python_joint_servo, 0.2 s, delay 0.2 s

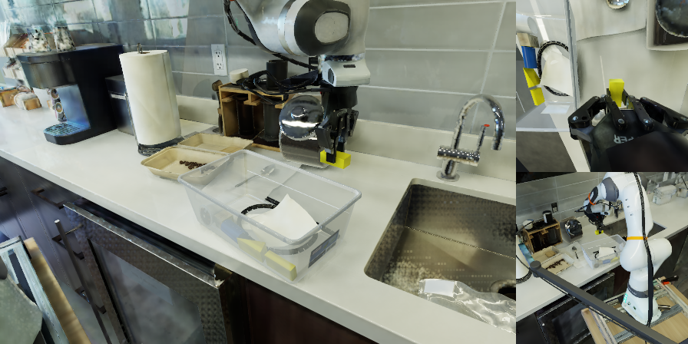R joints 0 33 -9 -104 8 138 75, 649 -90 123, 2 1 -100, 100 2 2, 30. Camera 81 -439 419, 61 65 -45, 71 -70 -6
arm.servo_j([0.008, 0.577, -0.163, -1.817, 0.145, 2.411, 1.301])
arm.gripper.move(0.030)

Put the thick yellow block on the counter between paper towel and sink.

arm.servo_j([0.022, 0.740, -0.176, -1.723, 0.170, 2.474, 1.361])
arm.gripper.move(0.000)
